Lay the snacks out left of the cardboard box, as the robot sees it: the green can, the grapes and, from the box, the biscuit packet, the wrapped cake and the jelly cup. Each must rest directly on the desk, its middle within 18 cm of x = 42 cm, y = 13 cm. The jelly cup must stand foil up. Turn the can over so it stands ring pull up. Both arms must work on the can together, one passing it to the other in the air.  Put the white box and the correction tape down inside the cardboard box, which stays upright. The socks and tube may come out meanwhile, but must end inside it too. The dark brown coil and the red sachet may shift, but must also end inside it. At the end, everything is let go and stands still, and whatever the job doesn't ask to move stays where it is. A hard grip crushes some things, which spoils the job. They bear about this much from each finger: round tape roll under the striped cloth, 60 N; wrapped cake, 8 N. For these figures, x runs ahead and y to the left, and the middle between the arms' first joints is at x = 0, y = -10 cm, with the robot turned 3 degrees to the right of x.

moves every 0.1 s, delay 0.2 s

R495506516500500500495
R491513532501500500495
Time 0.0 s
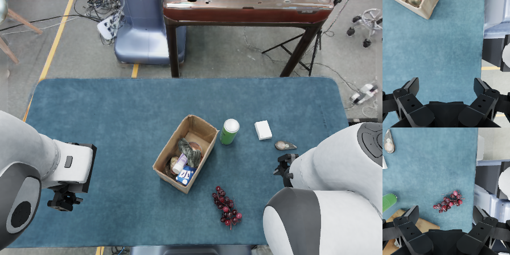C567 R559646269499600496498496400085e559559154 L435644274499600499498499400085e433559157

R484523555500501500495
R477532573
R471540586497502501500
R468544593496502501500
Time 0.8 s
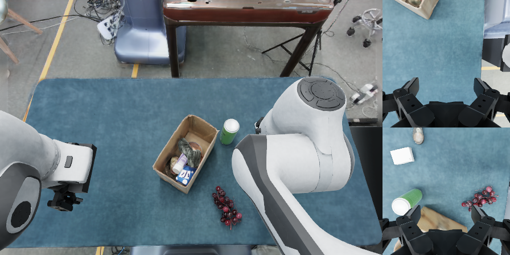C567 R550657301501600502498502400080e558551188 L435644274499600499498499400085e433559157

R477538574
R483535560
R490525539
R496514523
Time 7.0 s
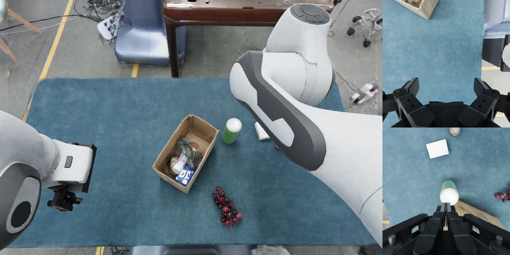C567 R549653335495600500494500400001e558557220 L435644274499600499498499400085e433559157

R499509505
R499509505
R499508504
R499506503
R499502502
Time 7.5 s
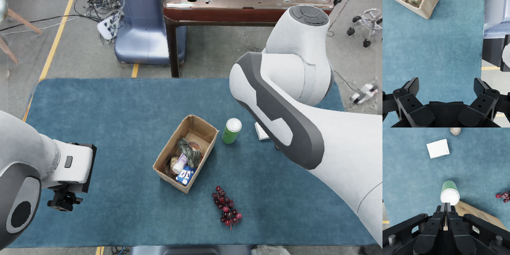C567 R549655336495600500494500400001e558557220 L435644274499600499498499400085e433559157

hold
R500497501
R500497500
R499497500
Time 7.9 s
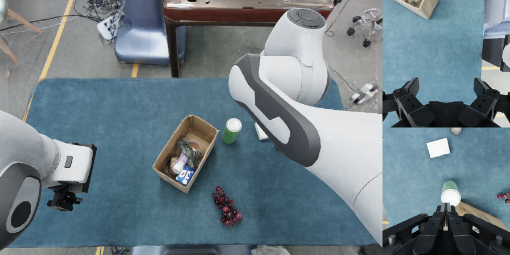C567 R549657336495600500494500400001e558558222 L435644274499600499498499400085e433559157

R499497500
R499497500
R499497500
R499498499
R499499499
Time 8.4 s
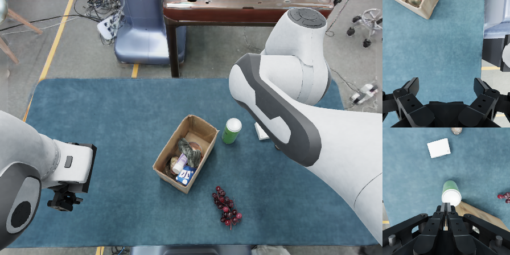C567 R549656336495600501494500400001e558558222 L435644274499600499498499400085e433559157

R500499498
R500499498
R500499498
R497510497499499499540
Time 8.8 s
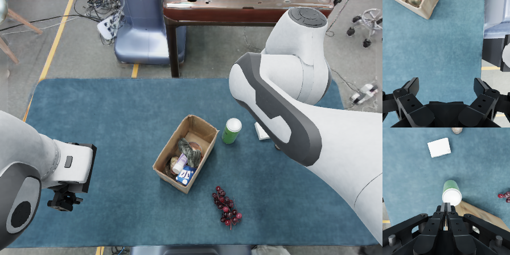C567 R549656337494600501494500400001e558558222 L435644274499600499498499400085e433559157

R493521496499499499540
R489532495499499498540
R487541496500499497540
R486546497501499496540
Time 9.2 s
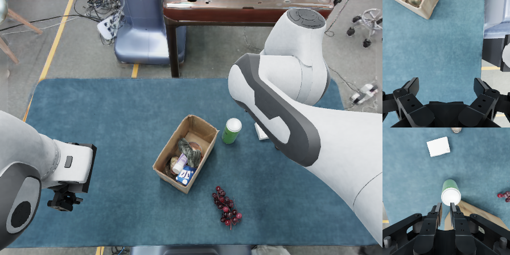C567 R548657336494600500495500400021e558558222 L435644274499600499498499400085e433559157

R487547498501500495540
R488544498501500495529
R490541499501500494517
R495529500501500494505
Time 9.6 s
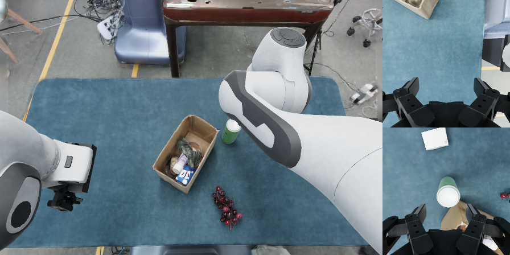C567 R543668334494600499496499400069e558559225 L435644274499600499498499400085e433559157

R499519501501501494500
R501510502501501495500
R503506503502501495500
R503505503502501495500
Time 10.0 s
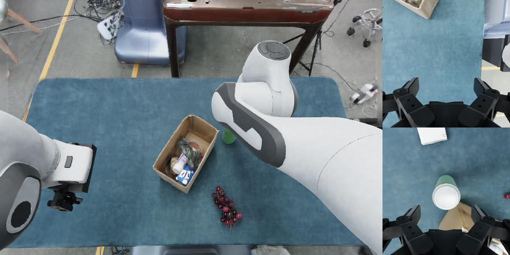C567 R541675333495600498497498400080e557561228 L435644274499600499498499400085e433559157

R503505503502501495500
R501506501501500496500
R500506500
R501505500
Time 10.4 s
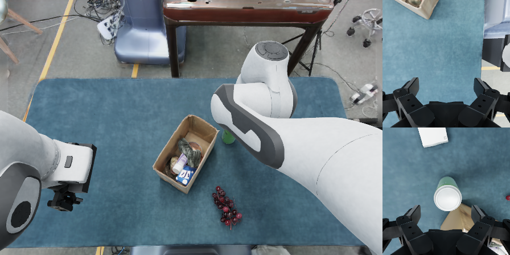C567 R541675334497600500496500400080e557561228 L435644274499600499498499400085e433559157

R502503501
R503501501
R502499501
hold
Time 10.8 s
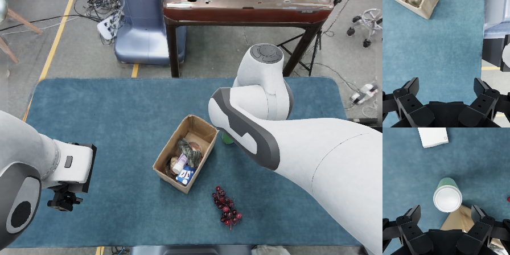C567 R541677334499600500496500400080e556561228 L435644274499600499498499400085e433559157

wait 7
R500512500
R501527500
R500539500
R501549499
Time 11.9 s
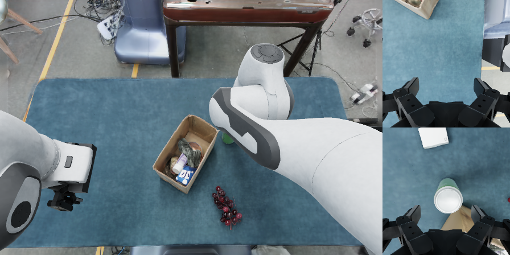C567 R541677334499600500496500400080e556561229 L435644274499600499498499400085e433559157

R501547499
R501541499
R501526499
R501514499
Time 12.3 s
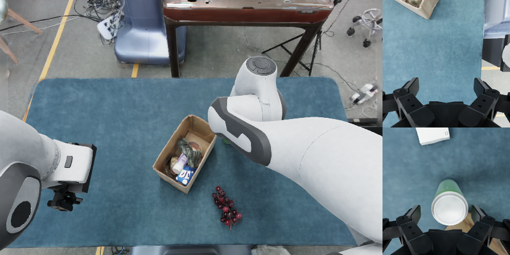C567 R541689335499600500497500400080e556564234 L435644274499600499498499400085e433559157

R501505499
hold
R501501499
R502501498
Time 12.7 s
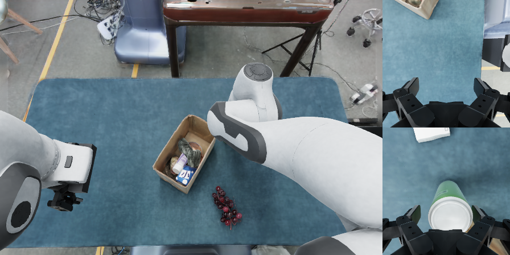C567 R541694335499600499497499400080e556566237 L435644274499600499498499400085e433559157

R501501498500501499460
R501501498500501500460
R500501498500501500460
R500501498500501500460
R500501498500501500460
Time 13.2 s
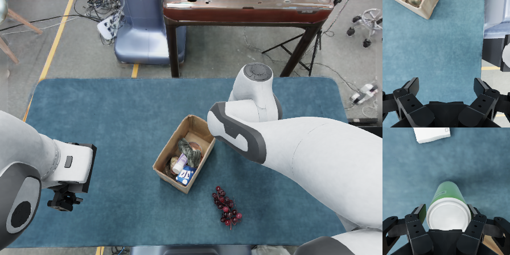C567 R541694335499600500496500400059e556566237 L435644274499600499498499400085e433559157

R500501498500500500460
R500501498500500500460
hold
hold
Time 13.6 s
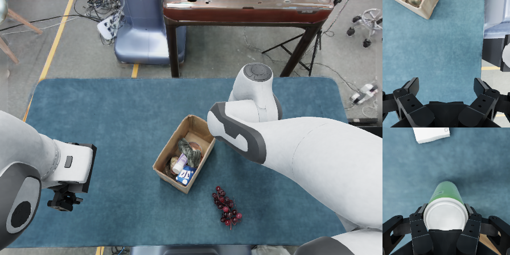C567 R541694335499600500496500400054e556566237 L435644274499600499498499400085e433559157

hold
hold
hold
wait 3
R504486501
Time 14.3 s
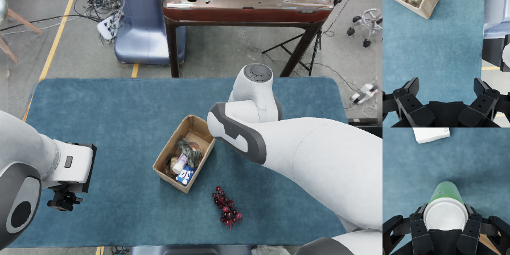C567 R541694335499600500496500400054e556566237 L435644274499600499498499400085e433559157

R508471504
R512454507
R515437510500500502490
R514419512501499507490
R513409512501498512490
R509401509501498521490
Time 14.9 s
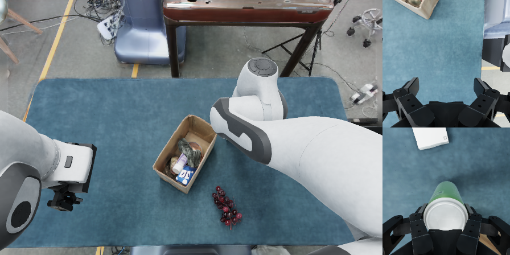C567 R544687335500600499495499400054e557564234 L435644274499600499498499400085e433559157

R505397506501497527490
R491407493502497534490
R477419482502496539490
R459443467503496543490 L505501502500500492495
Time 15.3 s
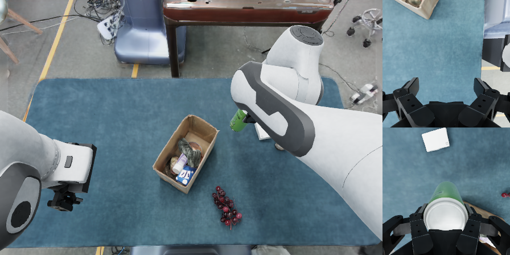C567 R549660336479598499494498400054e560559224 L435644274499600499498499400085e433559157

R447463456503495544490 L510502504500500485495
R440479447504496544490 L517503508500499473495
R437486442504496544490 L523504511500499465500
R437485441505497544490 L527506514500500460500
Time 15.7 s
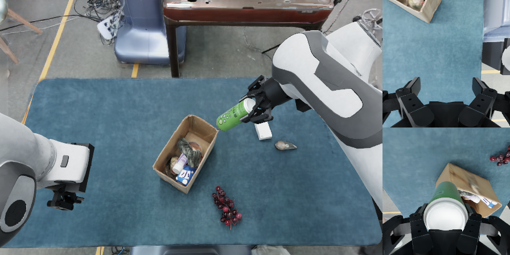C567 R539650327446584498496495400054e562556216 L436644274506600499498499400080e432558157

R438482441506498545490 L529508516500500458500
R440478444507500545490 L530510517500500458500
R442476446507501545490 L530510518500499458500
R449474454508501542490 L529510517499500458500
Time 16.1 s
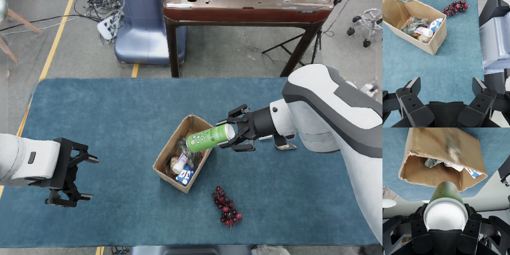C567 R521653308416554495501492400054e561554211 L443644277545589501499501400080e426557161

R454473461508502539490 L529510515499500458500
R464473475508503532490 L528509515499500459500
R470475486508503527490 L526508517499500459500
R481477501507503519490 L527508519499500460500
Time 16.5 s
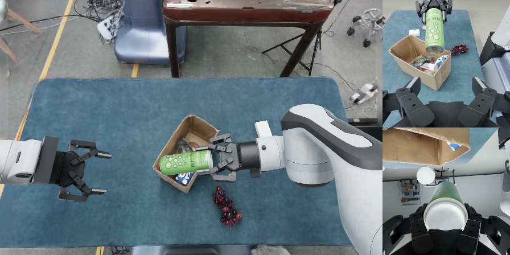C567 R506653289402520494504493400054e561554211 L451645280580560502501502400080e419555172

R488477511507503514490 L527509521499500461500
R493477517507503511490 L529512522500500468500
R494476519508503510490 L532515521500500474500
R495476519508503509490 L535515518500501484500
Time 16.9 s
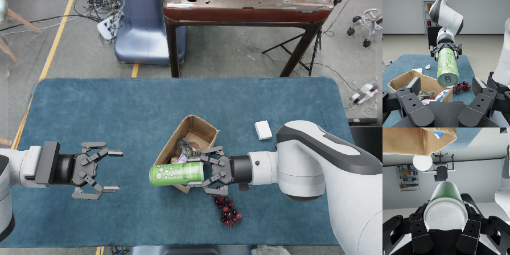C567 R501653283400508495505493400054e561554212 L460644282598519503503501400080e419553192

R495477519508503509490 L538512514500501491500
R496481517506502507490 L539507511500500496500
R498487513504501505490 L540501508
R499494508502500503490 L535499506
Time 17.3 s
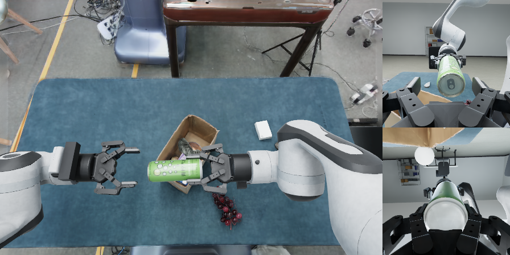C567 R500650285400503497503497400054e561554212 L470647285600501503503499400080e428554212

R501499504 L530501504
R502502501 L520501502
R502502500 L512501500
L506500500
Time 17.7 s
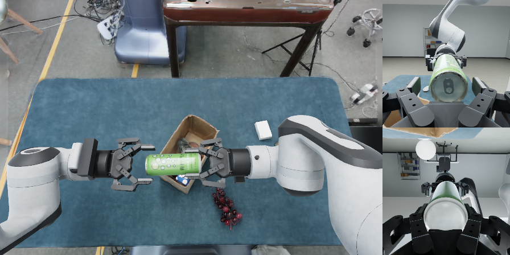C567 R499647288400500497503501400054e561555214 L480647287600500501501500400080e430554214

L504500500
L504499500500497499460
L504499500500497499460
L504499499501498500460
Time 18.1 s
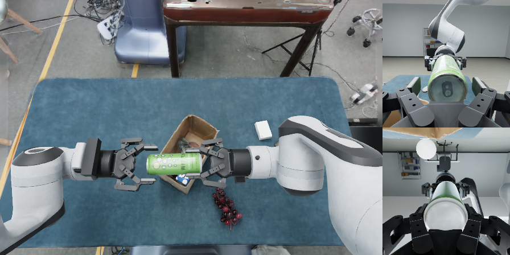C567 R500648288400499497503500400054e562555215 L481648287600500501501500400079e431554214

L504498499501499500460
R499499497 L503498500501500500460
R499500497 L503499500501500500460
R498500497 L502499500501500500460
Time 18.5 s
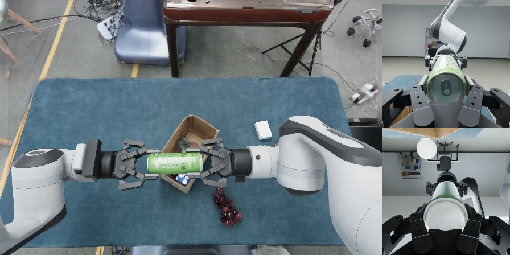C567 R500647288400499498502500400054e562555215 L482648287600500503503499400054e430554213

R498500497 L502499500
R498500497 L502499500
R498500497 L502499500
R499500497 L502499500
R499500497 L502500500
R499501497 L502500500
R499501497 L502500500
R499501497 L502500500
R499501497 L502500500
R499501497 L502500500
R499501497 L502500500
R499501497 L502500500
R499501497 L502500500
R499501497 L502500500
R499501497 L502500500
R499501497 L502500500
R499501497 L502500500
R499501497499500498524 L502500500
R499501497499500498524 L502500500
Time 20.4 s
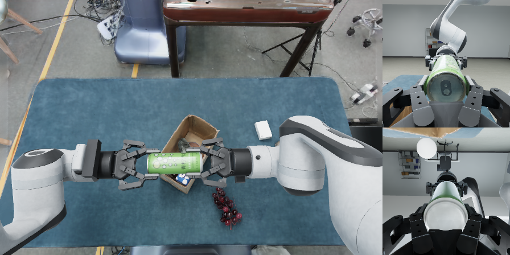C567 R500647288400499498502501400054e562555215 L482647287600500503503500400054e430554213

R498501497499500498524 L502500500
R499501498499500498518 L502498500
R500501499499500498506 L499494500
R501502499 L496494502
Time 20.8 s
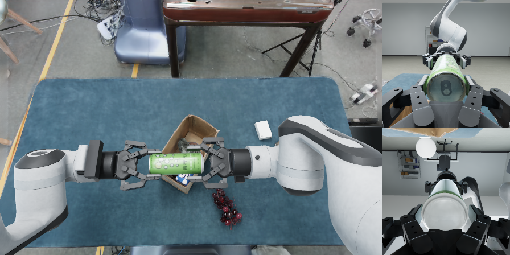C567 R499647288400498497503501400075e562555215 L483649287600502503503500400054e430554213

R501502499 L496494502
R501503499 L496494502
R501503499 L496494502
R501503498 L496496502
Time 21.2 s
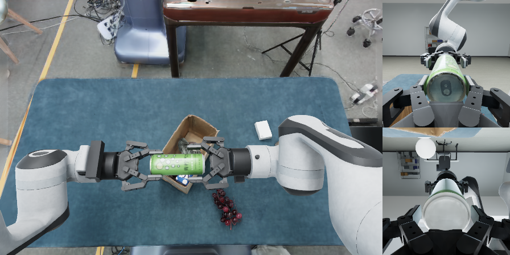C567 R499647288400499497503500400078e562555214 L483649287600501503503500400054e430554213

R501502498 L497498501
R501502498
R501501498
hold
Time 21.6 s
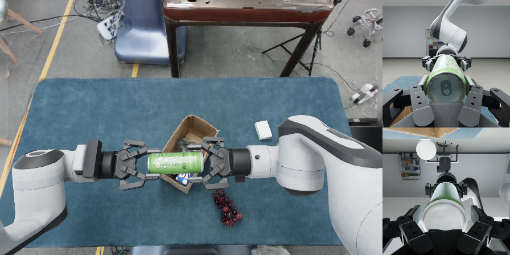C567 R499647288400500497503500400078e562555214 L482647287600500504504501400054e430554212

R518500500 L485501499
R535500500 L469501499
R551503507501500490500 L446507502499501510490
R561505514501500481500 L430514507498501519490
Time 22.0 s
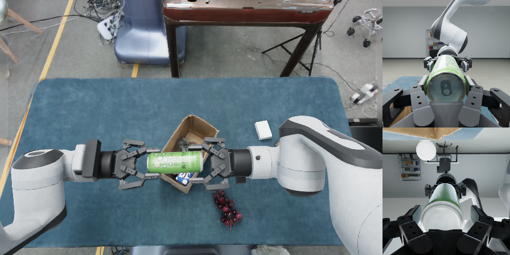C567 R501648287400501497503499400078e562554213 L481647287600499504504501400054e430554212

R552506522501500470500 L428520513497501530490
R540506527502500463500 L433521519498500537490
R524507528501500459500 L441519521498501541490
R514508527500501457500 L446516521499501542490
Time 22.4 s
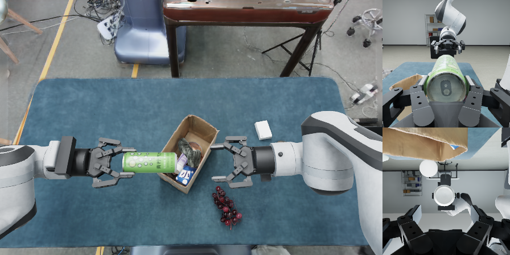C567 R517652290402522498502499400078e563553209 L461651289598518504504500400054e426553210

R503513526498505458478 L447516520499501542490
R496517525496508459478 L446518521499500542490
R487522523493515463479 L445520521499500542490
R481525522491520467494 L443521521499500542490
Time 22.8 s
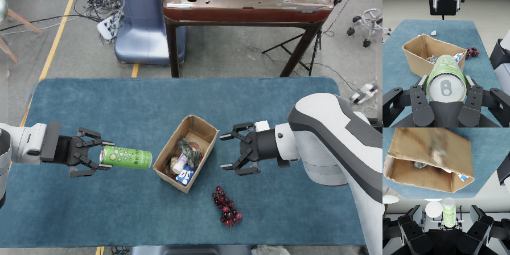C567 R524655298422562502497498400069e559551198 L444657296582557502503500400054e423552202

R473528519489526472500 L442521522500501542490
R469530516489530475500 L442521523500501543490
R467532514489532479500 L443523523500501541490
R474528511491523486500 L461517518500501529490
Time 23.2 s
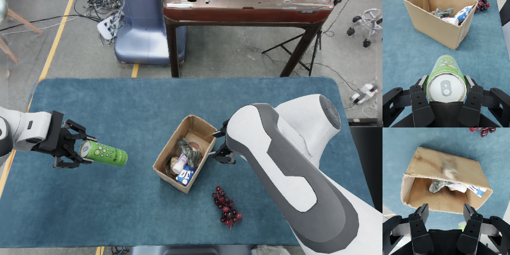C567 R518660305451586511472496404056e554551194 L426664301551586501503500400054e423552199

R474529512491522489500 L462522519499501528490
R482526512492516493500 L472520514499501520490
R479527515492519492500 L471530515499501521490
R480523515493514494500 L480526513499502515490
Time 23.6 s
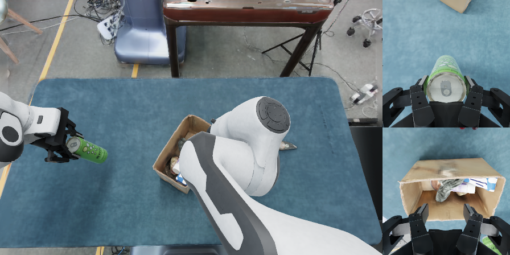C567 R511665307471594516446497416056e551551196 L414667305523597502504501400054e425552200

R474525517492518493500 L477534514499502518490
R477522515493514495500 L482527511499502514490
R476522516493514495500 L486536510499502512490
R475523515493514495500 L490545508499502509490
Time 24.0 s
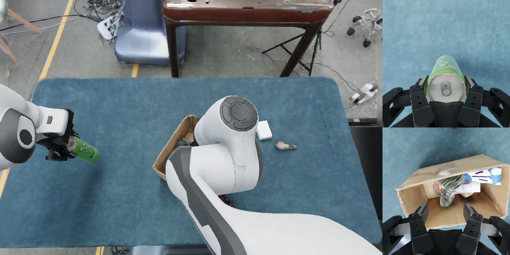C567 R507668308484597516431500428056e551552201 L408673307509600501504501400054e427552206

R480520512493510497500 L492548506499502507490
R484517509493506499500 L494550505499502506490
R489514507494502500500 L497542505500502504490
R494512506495500500500 L498535506500503502490
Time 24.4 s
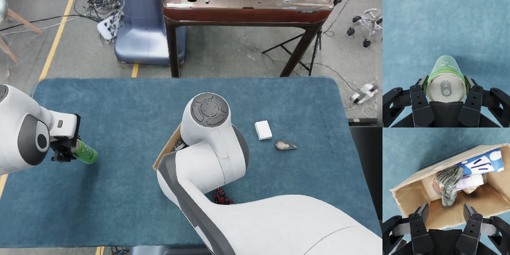C567 R502671311491598516421503438056e551553207 L405682308503600500505500400054e429554213

R495511505495500500500 L499523506501503501490
R495511504495500500500 L499515505501504501490
R495511504496500500500 L499510506501504501490
R495510504497500501500 L499508505501504501490
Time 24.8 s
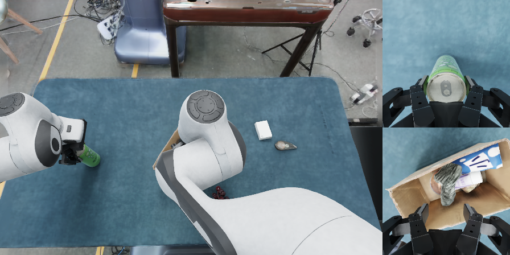C567 R501672312492599514421502439056e551554210 L405690308501600499506499400054e432556219

R497508502 L499508505501504501490
R499504500 L499508505501504501490
L500508505
R502497499 L500508503
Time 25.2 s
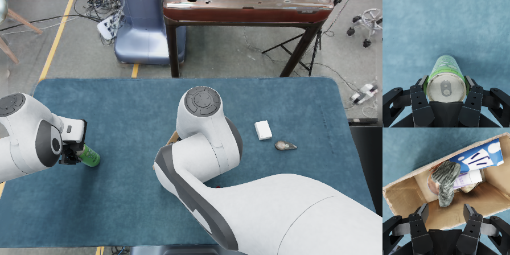C567 R500675313491599511421499439056e551555214 L405690308501600500504500400054e432556220

R502496499 L499508502
R502496498 L498507502
R503497498 L498507502
R503497498 L498507502
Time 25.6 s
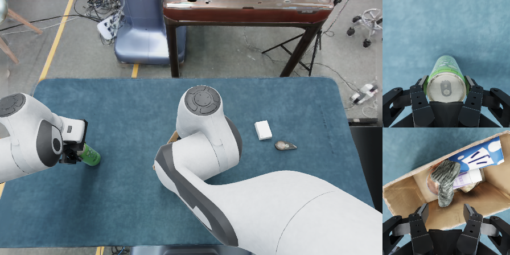C567 R499675313491599510421499439056e551555215 L405690309501600500502500400054e432556220

R503497498 L498507502
R503497498 L498507502
R503497497 L498507502
R502498497 L498507502
R502500497 L498507502
R502501497 L498507502
